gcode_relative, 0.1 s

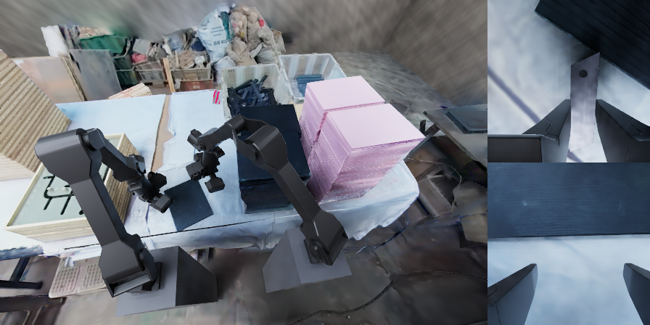R 335 87 83, -10 26 -96, 94 33 -1, 61. L 292 304 33, -1 0 -100, -60 -80 0, 14. Camera -80 -8 766, 58 -9 -81, -14 -99 0

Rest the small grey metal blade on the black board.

T1 G91 G1 X0.0 Y0.0 Z0.0 A0.0 B0.0 C0.0 S60.2
T2 G91 G1 X2.3 Y-5.8 Z0.3 A0.0 B0.0 C0.0 S0.0
